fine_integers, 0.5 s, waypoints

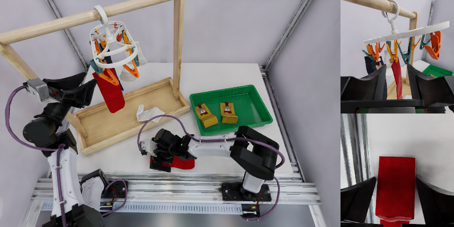R 134 71 18, -1 61 -79, 100 1 -1, 85. L 261 281 434, 75 -50 43, -56 -83 1, 43. Camera -121 8 864, 51 2 -86, 2 -100 -1
13439,7110,1849,-18296,-18494,-6192,8549,26149,28105,43450,13940,-4115,21999,4288

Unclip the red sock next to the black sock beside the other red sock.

13926,7152,3463,-18123,-18376,-6520,8694,26141,28089,43439,13943,-4125,21987,4334
